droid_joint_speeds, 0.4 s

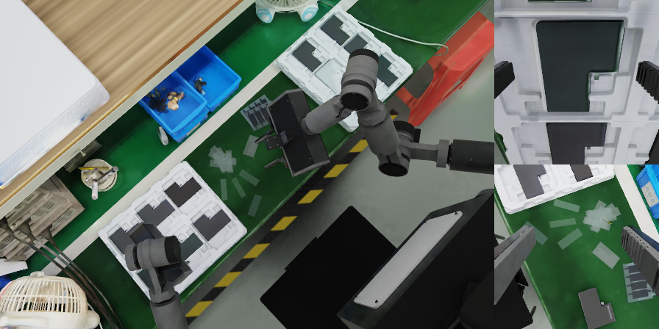R joints 154 -119 -91 -80 1 122 -41, 428 -3 270, 28 37 -88, 90 -41 11, 56. L joints -117 -84 116 -96 -26 113 -121, 437 309 48, -1 -14 -99, 100 -4 -1, 80. Camera 268 208 1187, 18 -17 -97, -70 -72 0

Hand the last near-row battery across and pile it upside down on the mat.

[0.00, 0.00, 0.00, 0.00, 0.00, 0.00, 0.00, 0.40, -0.05, -0.47, 0.33, 0.16, 0.21, -0.06, -0.36, 0.13]
